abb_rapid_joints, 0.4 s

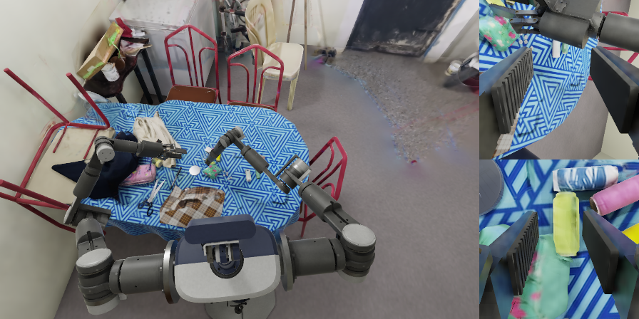R joints -33 107 52 -39 29 72 -13, 615 87 47, 25 30 -92, 76 -65 0, 34. L joints -132 -59 122 -110 -81 80 -57, 527 195 289, 15 -76 -63, 1 -64 77, 42. Camera -100 -40 1322, 48 -3 -88, -9 -100 -2
T_ROB_R: MoveAbsJ [-33.0,106.6,52.1,-39.4,28.6,72.2,-13.4], vmax, fine, tool0;
T_ROB_R: g_MoveTo 33.8;
T_ROB_L: MoveAbsJ [-132.3,-58.7,121.8,-110.0,-80.5,79.6,-56.8], vmax, fine, tool0;
T_ROB_L: g_MoveTo 42.4;

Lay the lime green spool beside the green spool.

T_ROB_R: MoveAbsJ [-33.0,106.7,52.1,-38.5,28.6,71.6,-13.6], vmax, fine, tool0;
T_ROB_R: g_MoveTo 33.2;
T_ROB_L: MoveAbsJ [-132.3,-59.0,122.1,-110.0,-80.3,79.6,-56.8], vmax, fine, tool0;
T_ROB_L: g_MoveTo 44.2;
